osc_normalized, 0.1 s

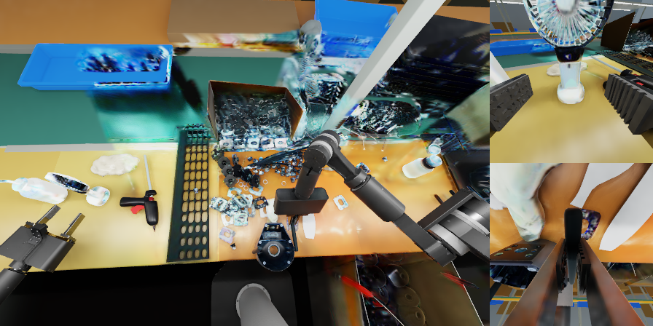R 395 -83 56, -40 0 -92, 0 -100 0, 11. L 439 614 90, 91 -33 -26, -34 -94 0, 76. Camera 323 120 735, 38 -7 -92, -5 -100 6

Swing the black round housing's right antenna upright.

[-0.013, 0.000, 0.056, -0.006, -0.151, 0.003, 1.00, 0.000, 0.000, 0.000, 0.000, 0.000, 0.000, -0.89]
